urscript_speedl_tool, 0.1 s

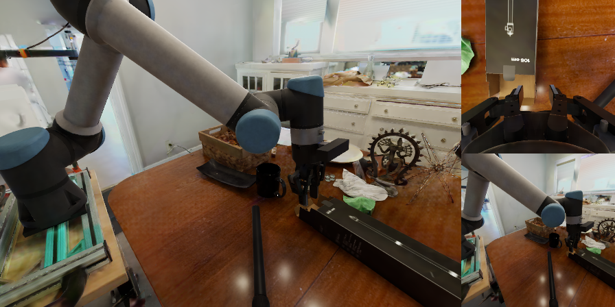R 190 362 443, 9 99 -13, -79 0 -61, 39. Camera 462, -3 45 89, 100 6 0

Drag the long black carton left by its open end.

speedl(in_tool([-0.015, 0.000, 0.104, 0.01, -0.10, -0.02]), a=5)
rq_move(137)
